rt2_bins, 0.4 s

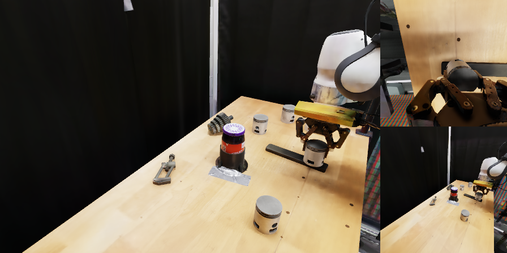R 456 -83 57, -3 1 -100, 100 -6 -3, 58. Camera 412 612 475, 53 -69 -48, -80 -60 -3

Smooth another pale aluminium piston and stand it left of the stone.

0 141 127 125 128 127 128 204
